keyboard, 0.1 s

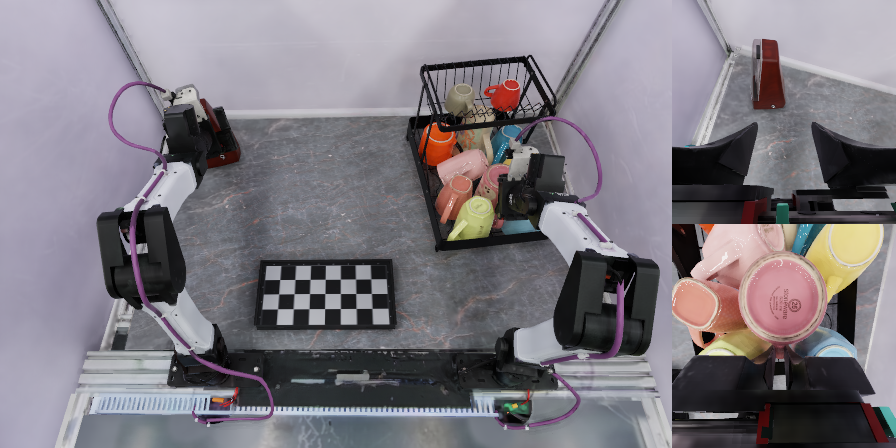R 364 840 522, -3 76 65, 100 1 3, 15. L -321 760 679, -9 48 88, 97 -15 18, 85. Camera 942, -3 87 50, 100 3 0

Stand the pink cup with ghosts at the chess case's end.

R> a1 r12 s2 x15 L> d7 r1 s7 k1 e1 l2 x6
